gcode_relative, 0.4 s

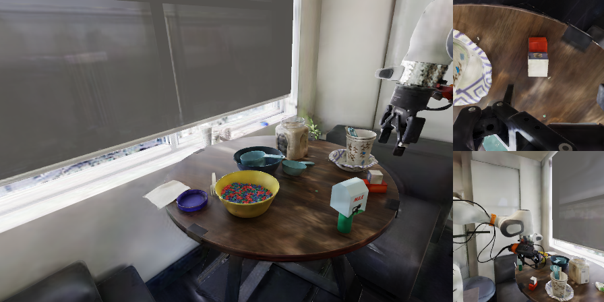R 414 -77 136, 14 11 -98, -55 83 1, 88. Camera 294 622 405, 68 -63 -38, -70 -71 -8

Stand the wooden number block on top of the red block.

G91 G1 X-0.2 Y-0.3 Z-0.4 A0.0 B0.0 C0.0 S87.8
